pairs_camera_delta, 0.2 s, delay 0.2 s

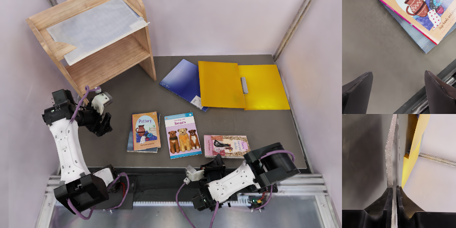R 200 186 882, -5 -62 79, -6 -78 -62, 5. L -271 38 842, 48 -3 88, 72 59 -37, 62. Camera 954, -4 -48 -87

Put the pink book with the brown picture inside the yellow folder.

R: position x=-8 y=-64 z=+4 rotation rx=+3.7 ry=+2.9 rz=+2.7 grip=-5 | L: position x=+0 y=+1 z=+0 rotation rx=-0.2 ry=+0.0 rz=-0.3 grip=-1
